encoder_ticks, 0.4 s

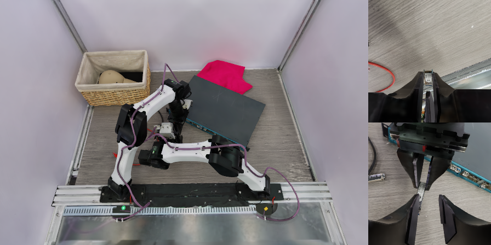R joints 77 128 102 -72 73 81, 234 59 111, 92 -24 -30, -15 -95 28, 28. L joints -35 127 110 -78 15 -11, 279 52 80, -22 -17 -96, -36 -90 24, 12. Camera -174 6 951, 50 2 -87, -1 -100 -3
2927,3508,3209,1233,2880,2975,28,1650,3488,3295,1162,2216,1923,12

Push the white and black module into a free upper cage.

2904,3489,3234,1189,2816,2967,28,1654,3427,3266,1210,2250,1783,0
